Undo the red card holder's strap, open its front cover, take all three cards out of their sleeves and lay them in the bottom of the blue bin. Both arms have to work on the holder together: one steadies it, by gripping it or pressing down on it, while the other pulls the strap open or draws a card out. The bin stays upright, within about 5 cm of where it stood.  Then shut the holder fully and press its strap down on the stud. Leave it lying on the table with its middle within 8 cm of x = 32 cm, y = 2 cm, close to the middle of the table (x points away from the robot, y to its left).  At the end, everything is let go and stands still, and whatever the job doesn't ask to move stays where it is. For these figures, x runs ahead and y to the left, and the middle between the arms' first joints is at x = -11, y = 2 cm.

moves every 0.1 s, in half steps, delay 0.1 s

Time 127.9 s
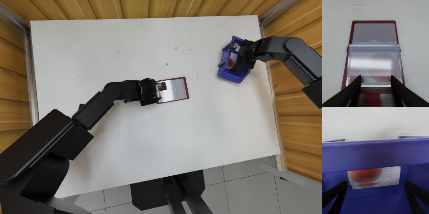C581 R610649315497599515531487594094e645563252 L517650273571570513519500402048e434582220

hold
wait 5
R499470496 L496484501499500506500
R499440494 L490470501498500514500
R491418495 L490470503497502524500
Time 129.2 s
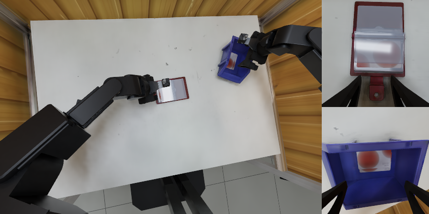C581 R608631314498599514530487594094e650556249 L511647273547587510522499402048e433577223

R485470478501498508500 L527486496498508512500
R468486455496496512500 L511494495495504522500
R465486449496494512500e526514475 L514490500497504520500
R459492446498492514500e524518475 L524486501499506518500
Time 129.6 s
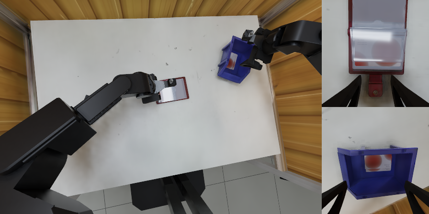C581 R601622310492598516528487595094e654554247 L512646273532595506521499402048e437575228

R454504439496492518500 L519490497497504520500
R455508433494490515500 L517492496497504522500e527500524
R454506437494492515500 L518492499497506522500
R452506439494490515500 L520492499495504520500
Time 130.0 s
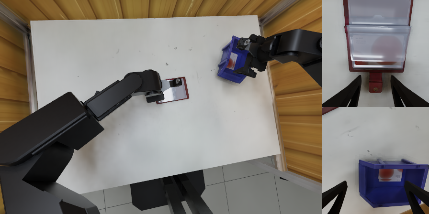C581 R589621301480597514523490597094e656557245 L512646272515599503520500402048e442574232

R454508439496490516500 L518494502497504520500
R449514442495490520500 L512506504500504514500
R447520444493486523500 L508520503499502508500
R464522457493488519500 L501522504499500506500
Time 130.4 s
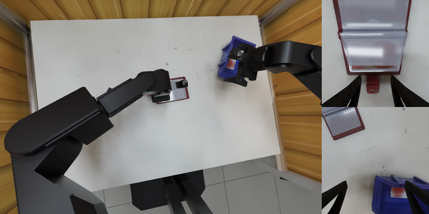C581 R578622292466593511516494599094e656560244 L515647272506600501519499402048e447574236

R461528464493486521500e497540492 L502514502e514486514
R450532467494484527500e491548495 L506506501e510480516
R440544469492482531500 L504498503
R447548474492482529500 L507492507
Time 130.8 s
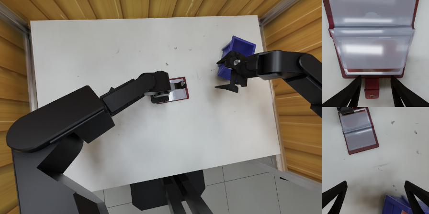C581 R567625285447585503503498600094e654567243 L513649272503600500519500402048e448573237

R454548483494486529500 L508496503
R456548484492486529500 L508496501
R454550481490484529500 L508496503
R454550485492486527500 L504498503e507484511
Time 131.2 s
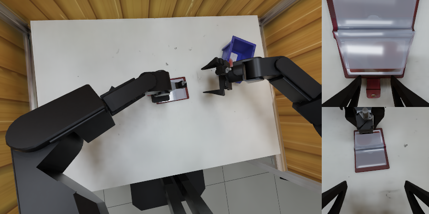C581 R556631282429570493488499599094e649574245 L514649272503600501519500402048e448572238

R477536491494494515500 Le505482509
R485538490492496511500 L496498501
R485536492496494514500
R477544491494496511500
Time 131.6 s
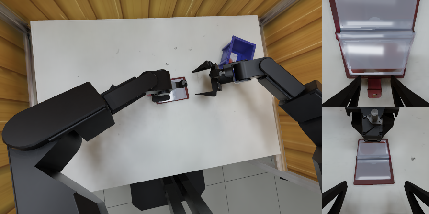C581 R550636282422561488482497598094e643580246 L514649273503600501519500402048e449570239

R482538483493496509500
R495532491494500503500
R505532497
R503532494
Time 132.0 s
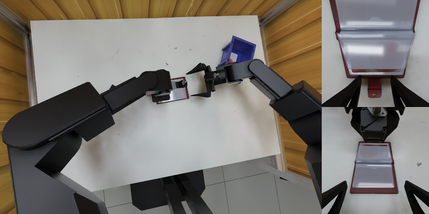C581 R547640281419557485480498598094e640583247 L514649273503600501519500402048e449570239

R499530490
R499530490 Le503486506
R501530490 Le505486507
R504530488
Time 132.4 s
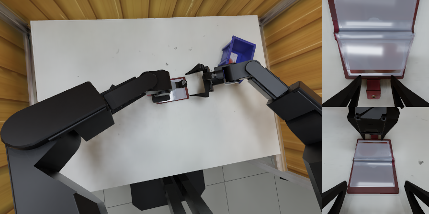C581 R547643281419557485480498598094e638585247 L514649273503600501519500402048e449569239

R504524488
R503520490 L504502499
R503516490 L502502498
R503516490 L502502498
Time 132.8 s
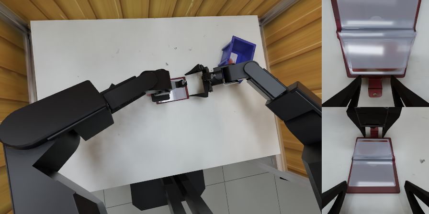C581 R547644281419557485480498598094e638585247 L514649273503600501519500402048e449568240

R504514488
R504514488
R501512492
R501508496
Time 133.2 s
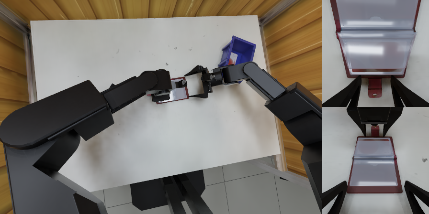C581 R547646280419557484481499598094e638586246 L514649273503600501519500402048e449568240

R500504498
hold
hold
R498500498500500500460
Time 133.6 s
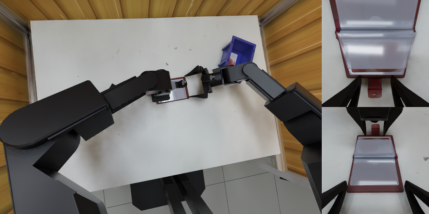C581 R547646280420557484481500598094e638586246 L514649273503600501519500402048e449568240

R498500498500500500460
R500500498500498500460
R500500498500498502480
hold
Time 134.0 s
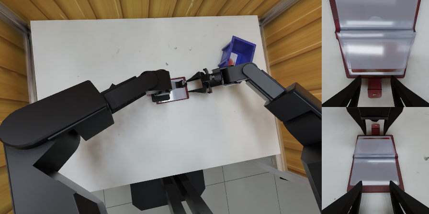C581 R547646280419556484481500598039e638586246 L514649273503600501519500402048e449568240

hold
hold
hold
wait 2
R500508502 L502506500
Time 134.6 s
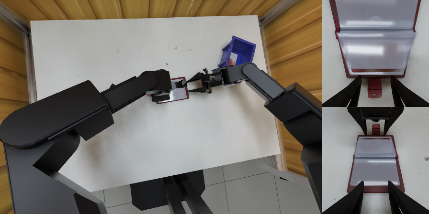C581 R547646280419557484480500598039e638586246 L514649273503600501519500402048e449568240

R500518502 L504512501
R500524500 L504514499
R503526496 L500516500
R507526495 L494514501
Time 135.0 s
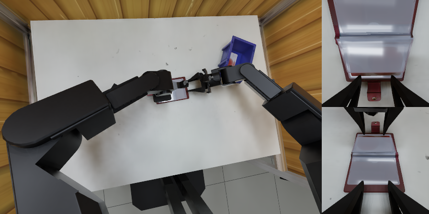C581 R547650280419557484480499598039e637587246 L516649273504600501518500402048e450568240

R509524495 L494512499
R506518497 L496510497
R506518497 L501510496
R506516497 L506510497
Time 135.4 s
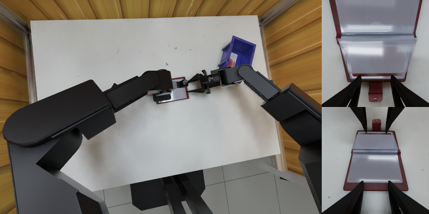C581 R548651280418555484480499598039e636588246 L516650273504600501518500402048e451569240

R506516497 L508508497
R506516497 L510508497
R506516497 L508508499
R506516497 L508508499
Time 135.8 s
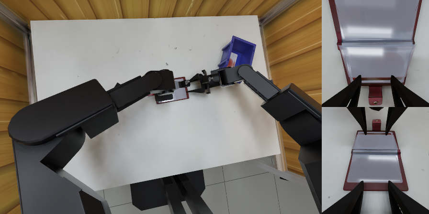C581 R548651280418555484479499598039e636588246 L518650274504600502518501402048e452569241

R506516497 L505506497
R506516497 L501506496
R506516497 L501506496
R506516497 L501506496
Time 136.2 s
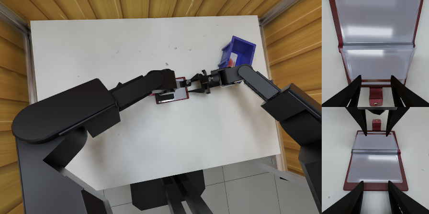C581 R548651280418555484479499598039e636588246 L519650274504600502518501402048e453569242

R506516497 L501506496
R506516497 L501506496
R506516497 L501506496
R506516497 L501506496
R506516497 L495494495
R506516497 L491482495
R506516497 L481486491
R506516497 L475490494
R506516497 L470494498
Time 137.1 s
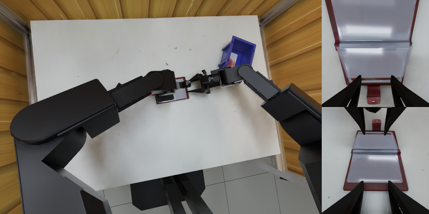C581 R548651280418555484480499598039e636588246 L517649273503600500519500402048e452569241

R506516497 L482500499
R506516497 L494504501
R506516497 L496506499
R506516497 L496510499
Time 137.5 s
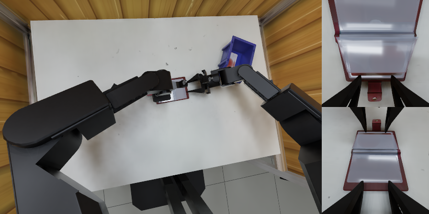C581 R548651280418555484480499598039e636588246 L515650273504600501519500402048e450569240

R506516497 L496512499
R506516497 L496510501
R506516497 L496508499
R506516497 L496506499
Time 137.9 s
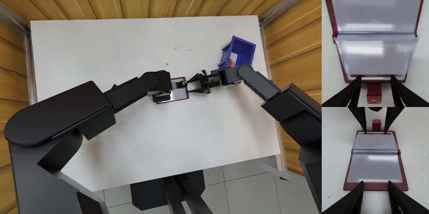C581 R548651280418555484480499598039e636588246 L515651273504600501519500402048e450569240

R506516497 L496506499
R506516497 L496506499
R506516497 L496506499
R506516497 L496506499
R506516497 L496506499
R506516497 L500506500
R506516497 L506504501
R506516497 L510504501
R506516497 L514504502
R506516497 L520502503
R506516497 L524502503
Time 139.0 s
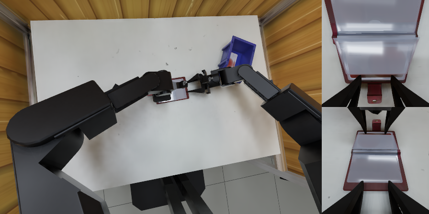C581 R548651280418555484480499598039e636588246 L515651273502600501519500402048e451569240

R506516497 L522502505
R506516497 L522502503
R506516497 L520494503501498492500
R506516497 L520486503501498490500
R506516497 L520480501502500484500
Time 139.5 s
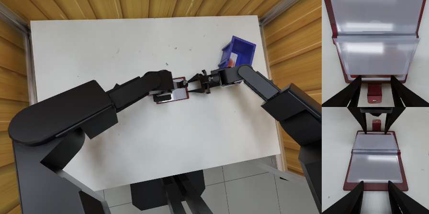C581 R548651280418555484480499598039e636588246 L515651273501600500519500402047e451569240

R506516497 L520472503505500478500
R506516497 L524462503506500469500
R505516495 L528456504509502461500
R507516495 L534454505510502457500
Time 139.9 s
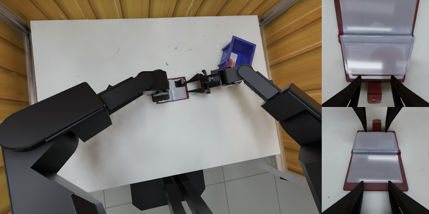C581 R548651280418555484480499598039e636588246 L516648273518598503521499402047e446569237

R507516495 L538456503510502457500
R507516495 L546460504510502455500
R507516495 L552462505510504455500
R513496496 L553472499509504461500
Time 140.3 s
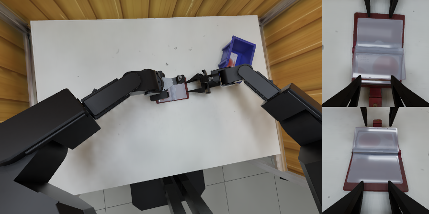C581 R548651280418555484480499598039e636587246 L523642275547588509520499402048e440571232

R518476499 L542482506509500463500e493536479
R522454499 L529490506507500467500e493536477
R525434506 L515502506506498473500
R523450511 L512508514507496477500
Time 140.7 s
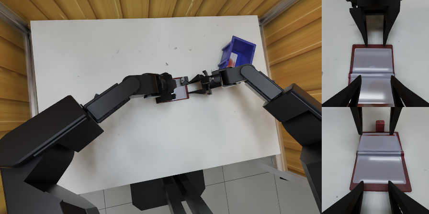C581 R549647277420557482479503598039e638586246 L532640275567573513519500402048e440578229

R512464518506502503500 L520510513505498477500
R505480511 L531514512503498480500
R507484507 L538514515502498486500
R507486507 L495500507501500508500
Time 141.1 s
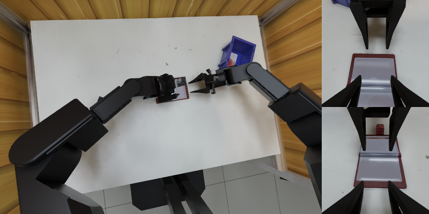C581 R550645278420557482479501598039e640585245 L538643276577563514519499402048e442581228

R509486509 L450490499496498528500
R509488509 L422476495495498536500
R507490509 L421462499499502536500
R486496502 L438468497499504534500e472458498
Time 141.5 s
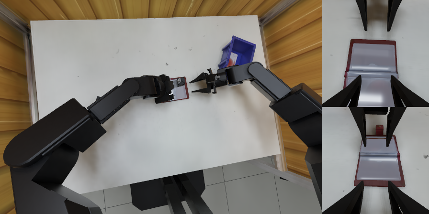C581 R551643279420557483480500598039e641584245 L526644275559580511521498402048e440579228

R468504496 L450476493497502534500e484468502
R471518492 L462484495496500532500
R475532488 L465482501499502534500
R481532489 L469488502497504536500
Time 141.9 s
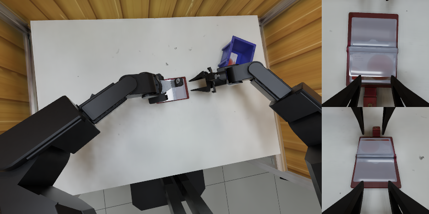C581 R549643280419556485480498598039e640584246 L517644273536593507522499402048e439574230

R489524490 L480494497495504534500
R494520487 L490494501497504534500
R494520487 L490496501496504532500
R494520487 L494492503497504520500
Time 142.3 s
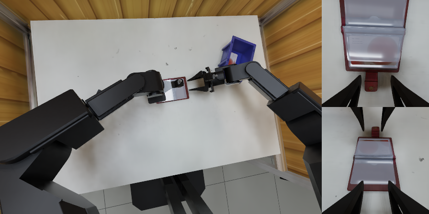C581 R548644281419556485481498598039e639585246 L512646271511599501520499402048e442571234

R494520487 L497494510501502508500
R492516487 L490500513503500506500
R493508493 L488504512503500508500
R496502499 L493506509501500508500
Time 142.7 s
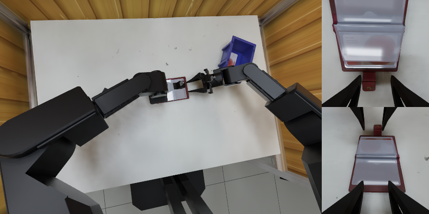C581 R547646279419556484480500598039e638586246 L512647270507600500519498402048e445571236

L495506509501500506500
L493504509
L491500507
L493496507
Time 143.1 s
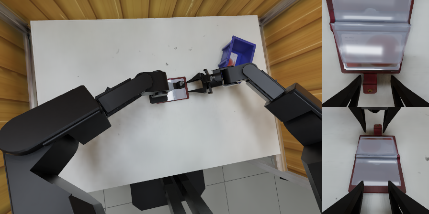C581 R547646279419557484480500598039e638586246 L512648271505600499520498402048e446571237

L493494507
L495494507
L493494507
L495496503
L495496503
L495496503
L497496504e501488504
L499496504e501488506
L500494502
hold
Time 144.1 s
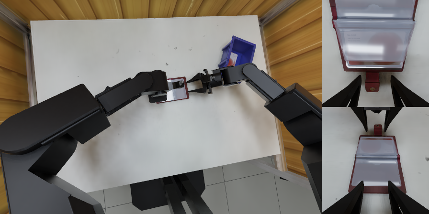C581 R547646279419557484480500598039e638586246 L511648272503600501519500402048e446570237

hold
hold
R502510502
R502518502
R502514502
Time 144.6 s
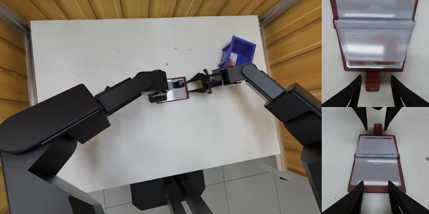C581 R547648280419557484480499598039e638586246 L511648272504600500520500402048e446570237

R502514500498502498500 L500506502
R504516499 L499510504
R503518496 L499512504500502500500
R505518495 L497514504
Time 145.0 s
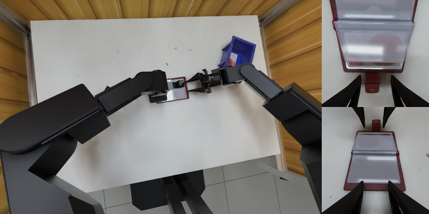C581 R548650281420557485481499598039e637587246 L512649272505600500519499402048e446570237

R505520493 L500514502
R507520493 L502514502e511500508
R505518493 L504512501e511498508
R505516493 L502506500
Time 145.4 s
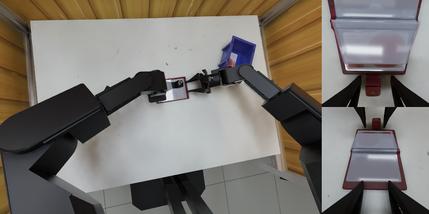C581 R548651280419556485480499598039e636587246 L511651271504600499519499402048e447570238

R505516493 L501498508
R505516493 L501498508
R505516493 L501500506
R505516493 L504500503
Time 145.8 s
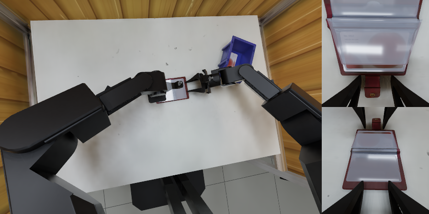C581 R548651280419556485480499598039e636587246 L511651272504600500519499402048e447570238

R505516493
R505516493
R505516493
R505516493
R505516493 L500502502
R505516493 L502506502
R505516493 L502508500
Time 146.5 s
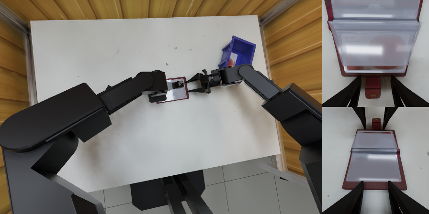C581 R548651281419556485480499598039e636587246 L512651272504600500519499402048e448570238

R505516493 L502510498
R505516493 L501508496
R505516493 L499508496
R505516493 L501506494
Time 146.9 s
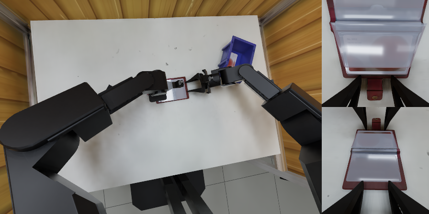C581 R548651281419556485480499598039e636587246 L512652273504600501519500402048e448570239

R505516493 L501506494
R505516493 L501506494
R505516493 L501506494
R505516493 L501506496
R505516493 L501504496
R505516493 L500504498
R505516493 L501502496
R505516493
R505516493 L501502496
R505516493
R505516493
R505516493
R505516493
R505516493 L506502499
R505516493 L512502500
R505516493 L516502500
R505516493 L520502499
R505516493 L520502499
R505516493 L518502499
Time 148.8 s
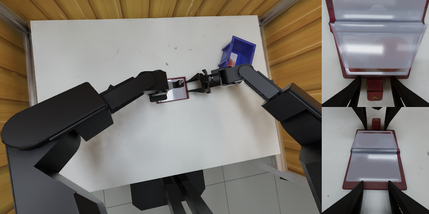C581 R548651281419556485480499598039e636587246 L512652273502600501519500402048e449570239

R505516493 L518502499
R505516493 L518502499
R505516493 L518502499
R505516493 L518502499
R505516493 L518502499
R505516493 L518502499
R505516493 L518500499
R505516493 L518498499
R505516493 L518498499
R505516493 L518498501
R505516493 L518494501
R505516493 L518488501501502492500
R505516493 L520484501502502488500
R505516493 L518480502502500486500
R505516493 L518474501502502482500
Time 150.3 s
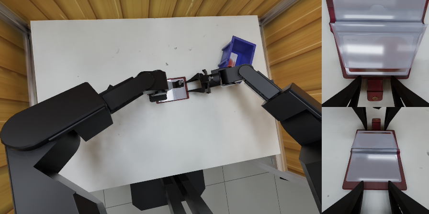C581 R548651281419556485480499598039e636587246 L512652273504600501519500402048e448570238

R505516493 L520468501505502477500
R505516493 L520472503504500482500
R505516493 L518480502503500490500
R505516493 L518486501501502494500
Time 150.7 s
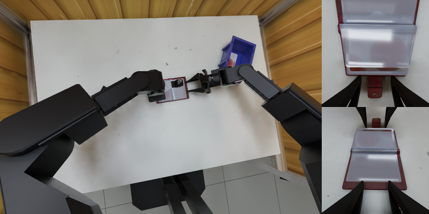C581 R548651281419556485480499598039e636587246 L512649273512599502519500402048e445569237

R505516493 L518486501501502494500
R505516493 L518486501
R505516493 L518486501
R505516493 L516488500
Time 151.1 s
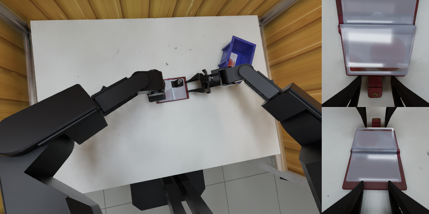C581 R548651281419556485480499598039e636587246 L512649273512599503519500402048e445569236

R505516493 L516488500
R505516493 L520480501503502478500
R505516493 L526472502507502463500
R505516493 L532466504508500457500
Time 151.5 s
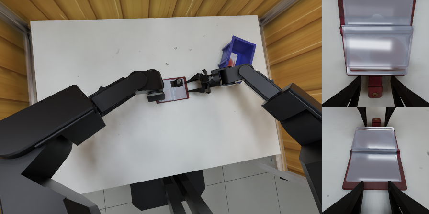C581 R548651281419556485481499598039e636587246 L513647273524597504519499402048e442569234

R505516493 L538466503508502457500
R505516493 L544466504510502457500
R505516493 L546470502510500457500
R505516493 L554474503508502457500
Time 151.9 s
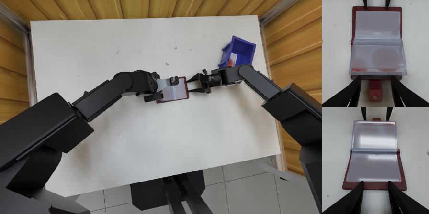C581 R548651281419556485481499598039e636587246 L516643274546588509519500402048e437571229

R505516493 L560482502508502459500
R505516493 L568496503504502468500e523546497
R505516493 L563514501501500480500e532548504
R505516493 L558530504497498494500
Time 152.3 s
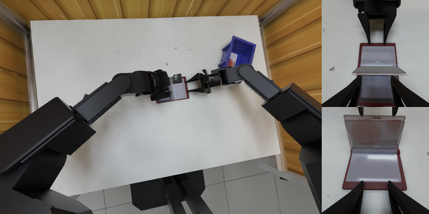C581 R548651281419556485481499598039e636587246 L530637276570570513518501402048e438576228

R505516493 L549530511495498505500
R515496494 L524520515499500510500
R525476495 L501518510499500510500
R517452494 L482524510499498510500
